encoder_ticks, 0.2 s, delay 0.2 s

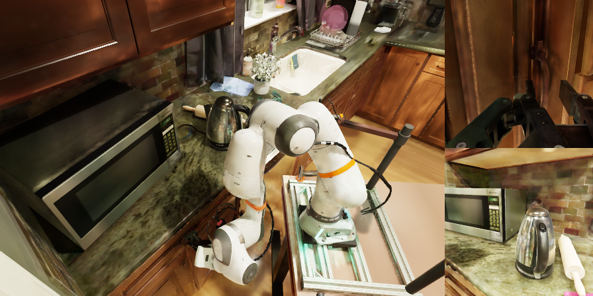R joints 2 34 28 -135 -111 112 70, 521 117 -131, 69 -52 -51, -41 31 -86, 34. Camera 344 591 843, 6 -72 -69, -100 -9 0
2068,2433,2370,511,790,3323,2841,34

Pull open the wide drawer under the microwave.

2068,2429,2372,510,792,3322,2837,34
